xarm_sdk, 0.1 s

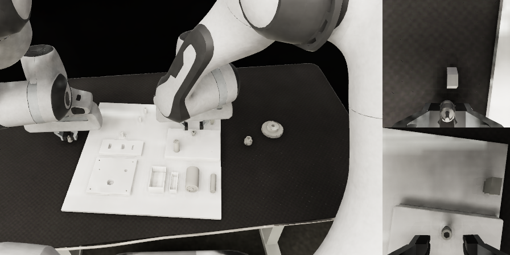R 516 -54 58, 0 0 -100, 1 -100 0, 33. L 533 297 23, 0 1 -100, -1 -100 -1, 13. Camera -122 3 726, 69 -5 -73, -7 -100 0
right.set_servo_cartesian([515.6, -53.9, 57.9, -180.0, -0.1, 0.3])
right.set_gripper_position(361)
left.set_servo_cartesian([533.0, 297.4, 22.6, -179.4, 0.3, -0.5])
left.set_gripper_position(137)

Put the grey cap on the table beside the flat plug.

right.set_servo_cartesian([515.8, -54.2, 57.8, -180.0, -0.1, 0.3])
right.set_gripper_position(360)
left.set_servo_cartesian([533.0, 299.5, 18.9, -180.0, 0.1, 0.2])
left.set_gripper_position(0)
